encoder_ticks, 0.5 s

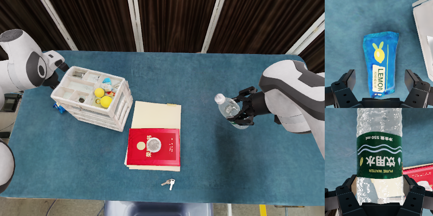R joints -3 5 -13 -136 45 130 12, 493 -285 168, 12 52 -85, -96 26 2, 61. L joints 16 37 -1 -100 2 130 6, 614 414 63, -12 -1 -99, -61 -79 8, 70. Camera 243 -28 859, 35 0 -94, -1 -100 0
2017,2104,1905,503,2561,3522,2190,61,2228,2468,2034,906,2076,3532,2115,70

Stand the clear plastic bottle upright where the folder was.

1905,2340,1928,701,2861,3217,1970,22,2228,2468,2034,906,2076,3532,2115,70
